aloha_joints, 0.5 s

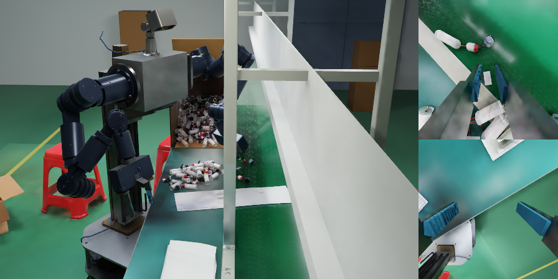R joints 120 -67 61 132 35 -128 -131, 304 -427 106, 28 1 -96, 1 -100 -1, 91. L joints -31 116 -146 91 -121 -79 8, 299 254 54, 13 52 -84, 97 -24 0, 20. Camera 1254 -1414 842, -53 78 -34, 83 56 0
[-0.536, 2.031, -2.546, 1.586, -2.119, -1.386, 0.142, 0.22, 2.088, -1.174, 1.058, 2.310, 0.604, -2.231, -2.293, 0.99]

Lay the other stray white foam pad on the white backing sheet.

[-0.458, 2.009, -2.543, 1.567, -2.049, -1.409, 0.126, 0.20, 2.092, -1.170, 1.064, 2.308, 0.608, -2.232, -2.297, 0.99]
